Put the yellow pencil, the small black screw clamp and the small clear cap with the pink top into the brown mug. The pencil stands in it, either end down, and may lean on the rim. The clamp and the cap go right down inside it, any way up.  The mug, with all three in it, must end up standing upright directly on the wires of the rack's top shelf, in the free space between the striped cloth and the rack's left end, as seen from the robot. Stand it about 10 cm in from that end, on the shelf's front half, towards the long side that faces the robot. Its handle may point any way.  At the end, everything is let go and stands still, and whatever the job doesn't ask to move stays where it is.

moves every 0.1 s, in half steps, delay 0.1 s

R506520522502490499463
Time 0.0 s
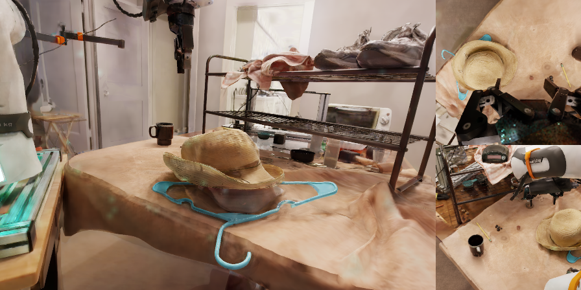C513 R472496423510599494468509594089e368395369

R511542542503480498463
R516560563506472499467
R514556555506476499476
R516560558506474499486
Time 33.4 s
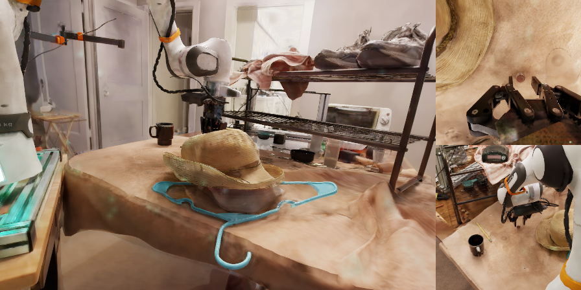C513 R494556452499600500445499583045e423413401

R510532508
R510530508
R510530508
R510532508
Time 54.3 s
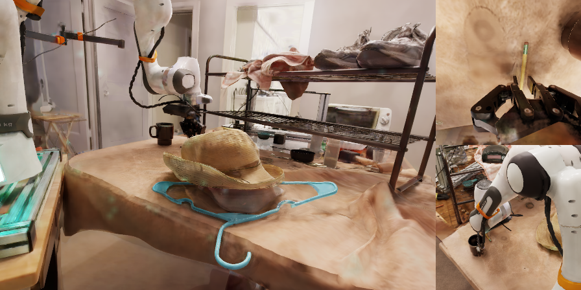C513 R475564496511598515422499563027e423421417

R497504499
R497504499
R497504499498500501473
R497504499498500501473
R495504499498500501476
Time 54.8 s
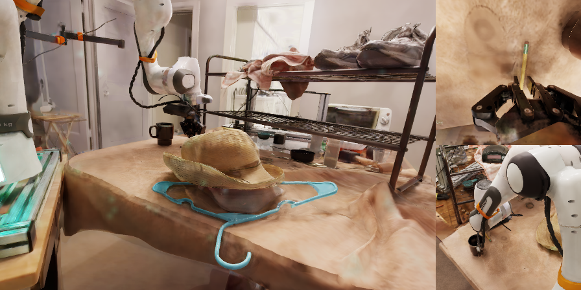C513 R475564496511598515422500563019e423422417

R493504500498500501486
R490504499498500501494
R490504499498500501494
R490504499498500501494
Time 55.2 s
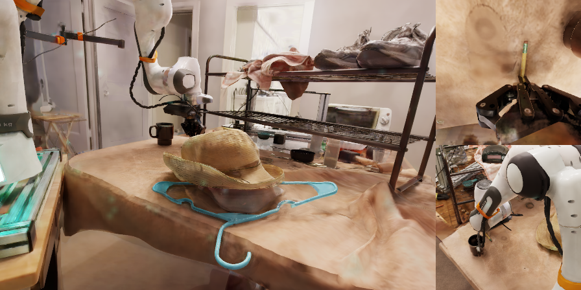C513 R476564496512598514422500563007e422421417

R490504499
R490504499
R490504499
R490504499
R489470497
R489436497
R487402494
R487374489
R484356481
R480352474
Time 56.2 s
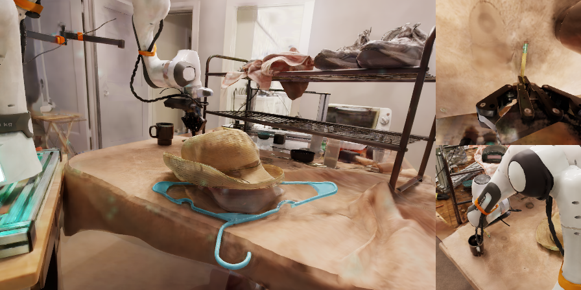C513 R477553498513598515422501562007e419416413

R470354464492498510494
R460360459485494514494
R448376454472488519494
R441390456464484521494
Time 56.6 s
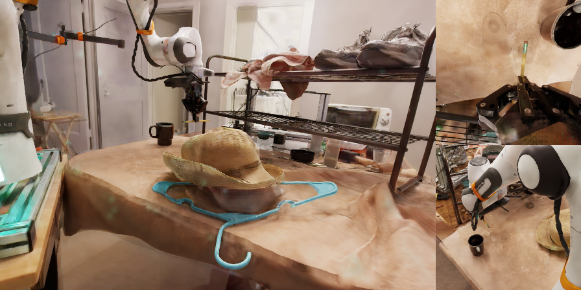C513 R475537496511599510422503562007e413409408

R438410462460480526494
R438426469458480527494
R438438474456478528494
R440446477456478528494
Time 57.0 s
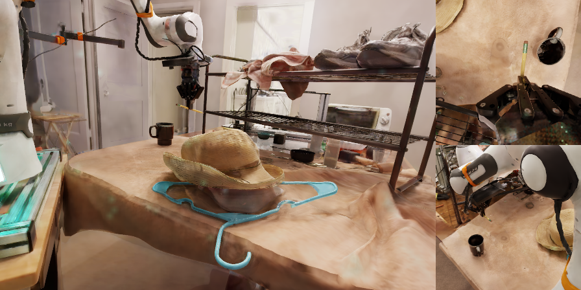C513 R468524491502599490417507555007e409407406

R442454481456478528494
R447460480453476527494
R448466479453476527494
R447470480453476527494
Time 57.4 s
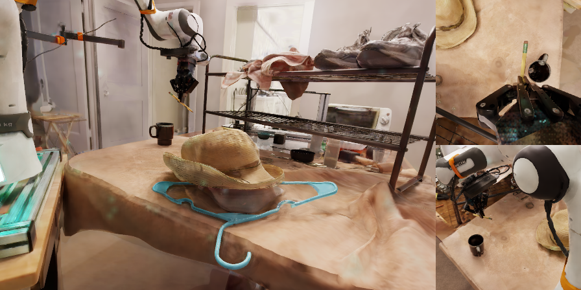C513 R460519487492594467411509545007e411411412

R447474480453476527494
R444476480453478527494
R447478480457478525494
R451478484461480525494
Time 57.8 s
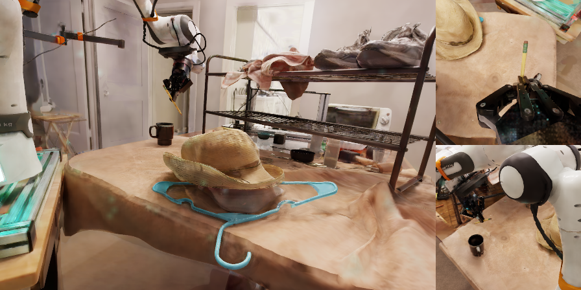C513 R452517483487582445406509534007e413418420

R459478485468482524494
R473476490480488517494
R479476492484490516494
R480472489486492515494
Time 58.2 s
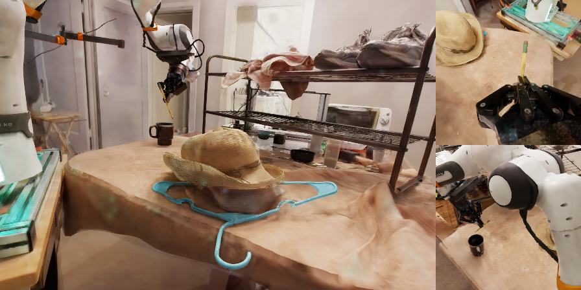C513 R446518481486572432404507527007e414425428

R477470488484490516494
R475472489483490515494
R473474490483490515494
R473476490483490515494
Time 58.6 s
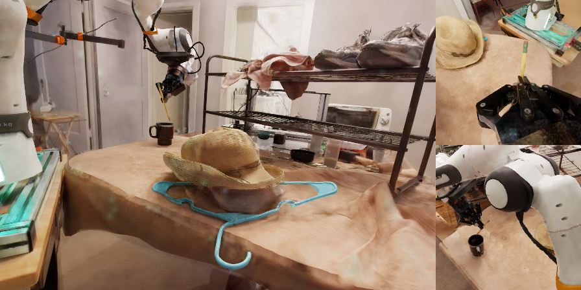C513 R444518479485566426403505524007e414429430

R479474492488492514494
R485474495493494511494
R491470496497494511494
R492468495499496510494
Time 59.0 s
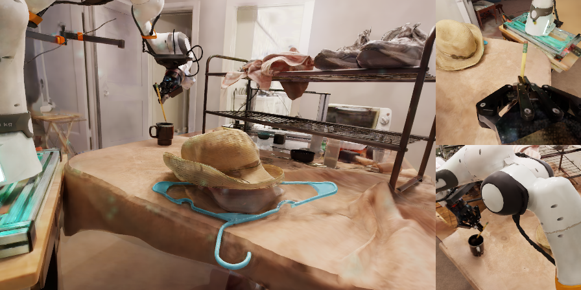C513 R442519479486562423402504522007e414431433

R491466493499496510494
R491468493498496508494
R492474495498496508494
R495482496
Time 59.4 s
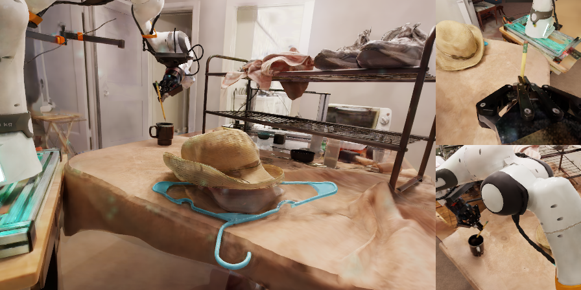C513 R442517479485561422402502520007e414432433

R497488495
R500494496
R501498495
R500500496
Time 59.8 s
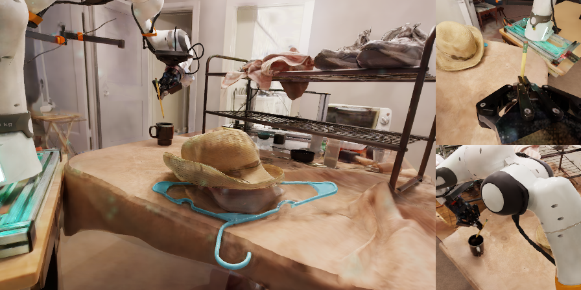C513 R441515479485560422402500519007e414431433

hold
hold
hold
hold
hold
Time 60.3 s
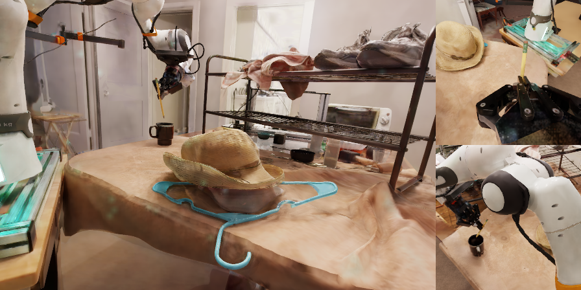C513 R441515479484560422402500519007e414431432

hold
hold
hold
hold
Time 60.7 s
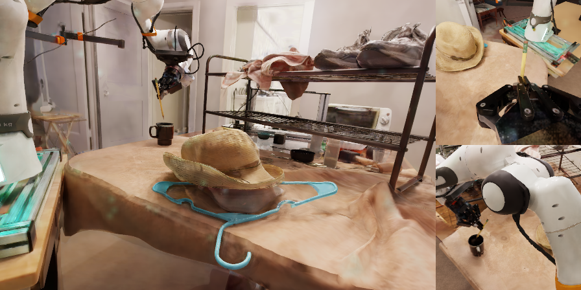C513 R441515478485560421402500519007e414431432

R502502503
R502502503
R503508505
R502514508
R502516508
R502522511
R503526512
R503526512
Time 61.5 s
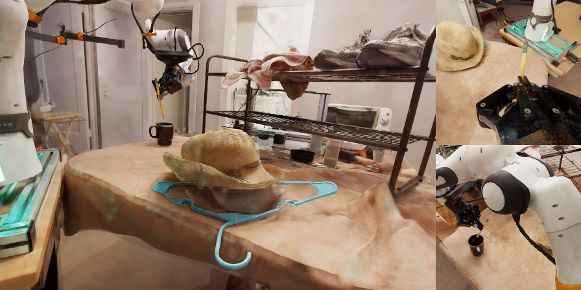C513 R441515478485560422402500519007e414431432

R501530513
R502530515
R503528517
R501530518
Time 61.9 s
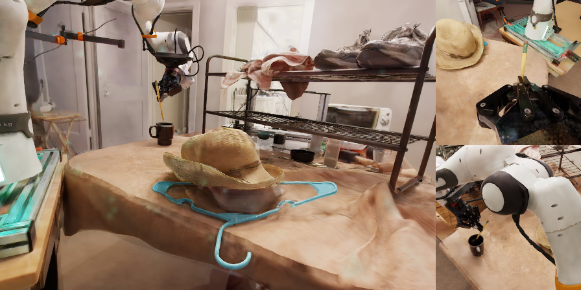C513 R441518479485560422402499519007e415432433

R502530520
R502528522
R502528522
R503528524
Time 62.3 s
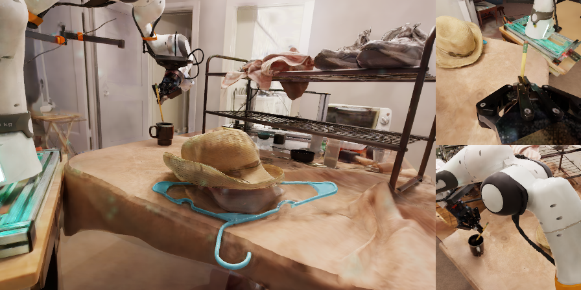C513 R441520479484560422402499519007e415433433

R503526524
R503528524
R504530526
R503528524
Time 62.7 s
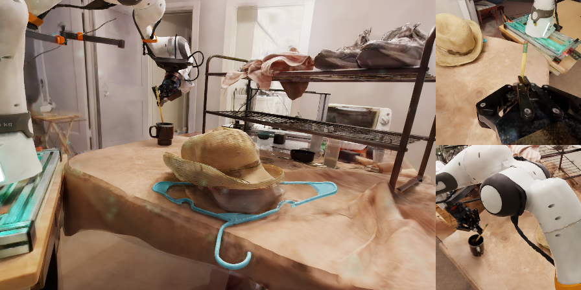C513 R441522480485560422402499518007e415435434

R503530524
R503530524
R503528524
R503530524
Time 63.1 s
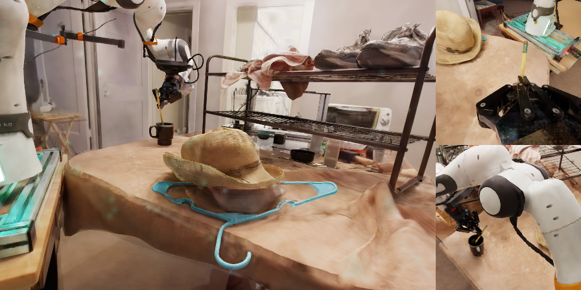C513 R441525481484560422402499518007e415436435

R504530523
R503530521
R503530521
R503530521
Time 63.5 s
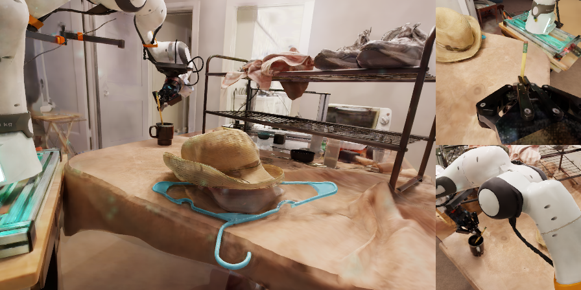C513 R440527481484560422402498518007e416438436

R504528519
R504530519
R504532519
R504530519
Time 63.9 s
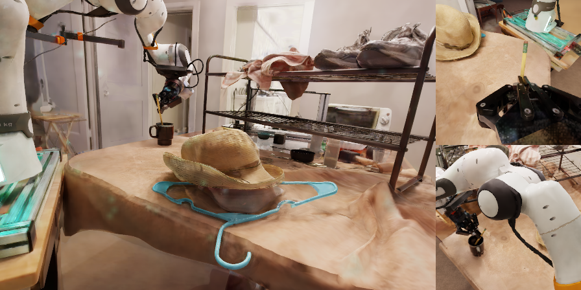C513 R440529482484560422402498518007e416440437

R503530517
R503532517
R505530516
R505530516
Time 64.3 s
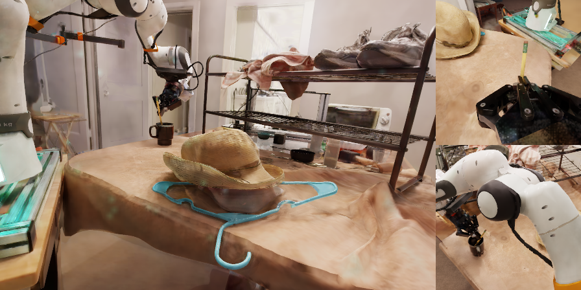C513 R440532482484560422402498518007e416441437

R505532516
R505530516
R505530516
R504532514
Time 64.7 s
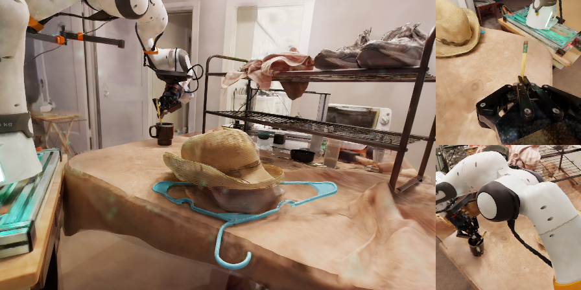C513 R440535482484560422402498518007e417442438

R504530514
R504530514
R504532514
R504530514
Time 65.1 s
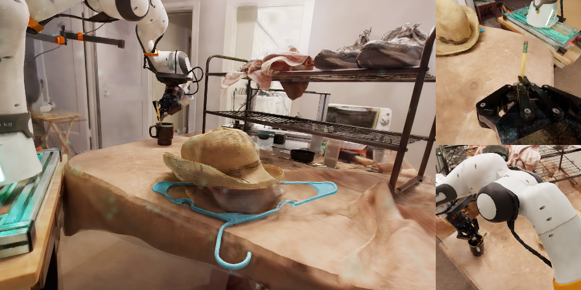C513 R440537482484560422402498518007e417443438

R504526514
R504520514
R504516514
R504514514
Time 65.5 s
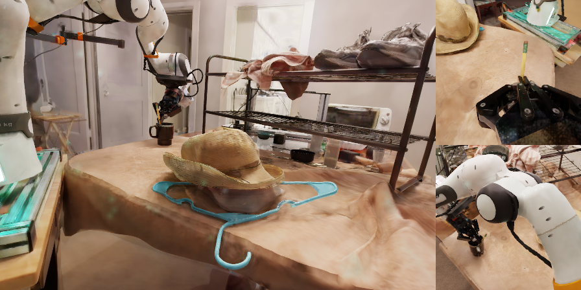C513 R441539482484560422402499519007e417444439

R503514512
R501510509
R501504506
R500502504
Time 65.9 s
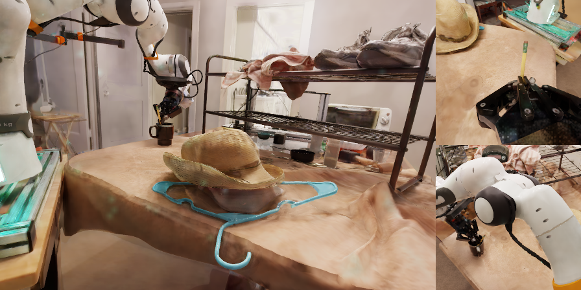C513 R441540484485560422402500519007e416446440

hold
R500500500
hold
hold
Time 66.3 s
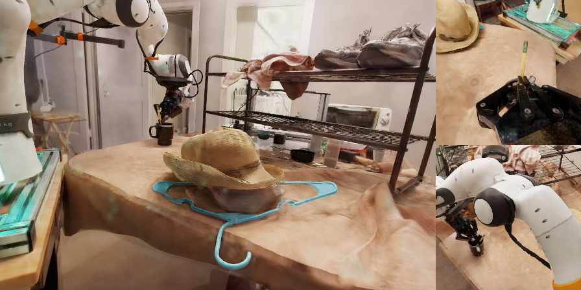C513 R441540485485561422402501519007e416447440

hold
hold
R499500498500500500514
R499500498500500500514
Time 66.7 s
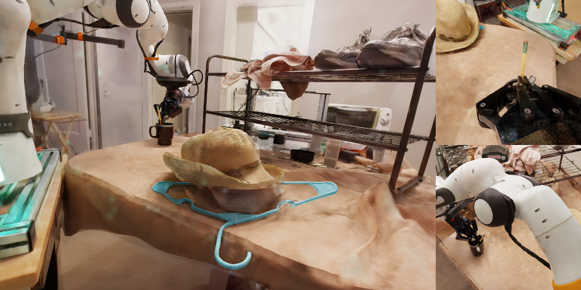C513 R441540485485560422402501519007e416447440

R499500498500500500513
hold
R501494502
R501494502
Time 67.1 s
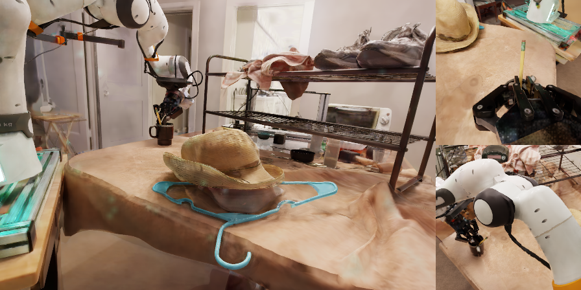C513 R441541484485560421402500519021e416448441

R500494500
R500494500
R499496498
R499496498
R499496498
R503490498506500499500
R508484498511498498500
R507486496511498498500
R504488491507500500500
